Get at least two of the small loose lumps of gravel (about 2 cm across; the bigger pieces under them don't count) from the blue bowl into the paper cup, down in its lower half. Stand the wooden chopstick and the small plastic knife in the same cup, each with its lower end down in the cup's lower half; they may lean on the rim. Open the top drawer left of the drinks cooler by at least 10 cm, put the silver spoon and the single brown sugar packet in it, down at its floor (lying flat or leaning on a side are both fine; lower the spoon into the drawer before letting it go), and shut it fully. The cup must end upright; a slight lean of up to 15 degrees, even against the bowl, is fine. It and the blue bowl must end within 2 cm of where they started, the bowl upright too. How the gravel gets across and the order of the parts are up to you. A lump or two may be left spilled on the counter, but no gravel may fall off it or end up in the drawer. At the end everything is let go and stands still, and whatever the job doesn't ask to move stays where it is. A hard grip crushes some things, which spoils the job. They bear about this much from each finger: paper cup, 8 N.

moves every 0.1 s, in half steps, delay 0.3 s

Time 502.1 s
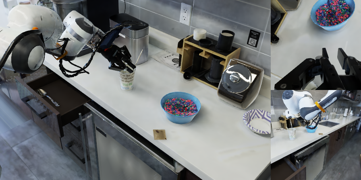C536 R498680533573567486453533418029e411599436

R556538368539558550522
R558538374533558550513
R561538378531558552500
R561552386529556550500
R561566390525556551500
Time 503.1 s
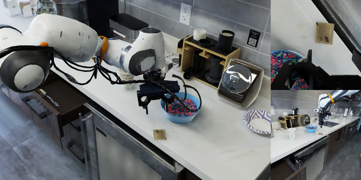C536 R521698480508600498400508496073e426593413

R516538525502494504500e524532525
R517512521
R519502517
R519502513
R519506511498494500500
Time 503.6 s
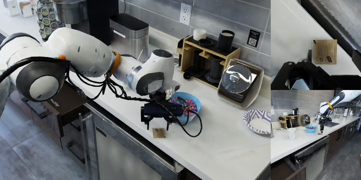C536 R521714477499600500400499503073e433599414

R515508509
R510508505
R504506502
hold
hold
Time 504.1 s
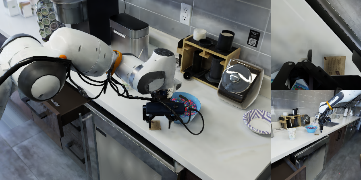C536 R523714479500600501400500501073e434600415

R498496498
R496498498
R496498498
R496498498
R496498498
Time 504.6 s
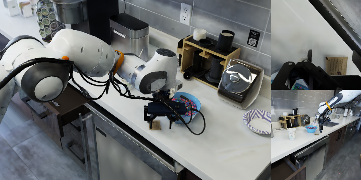C536 R524715480499600500400499500073e435602416

R496498498
R496498498
R496500498
R496498498
R496498498
R496500498
R496500498
R496498498
R496498498
R493494508502508500500
R487490519504516498500
R480492533506528498500
R475494546508536498500
R479502543508534496500
R486508537508530496500
R497510522506520496500
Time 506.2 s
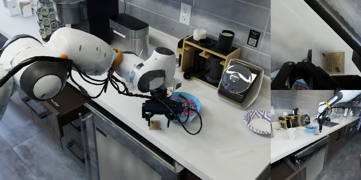C536 R521714482499600501400499509073e434601417

R505508510504512496500
R510504501502506496500
R512502501502504496500
R510502501502504496500
R510502503502504496500
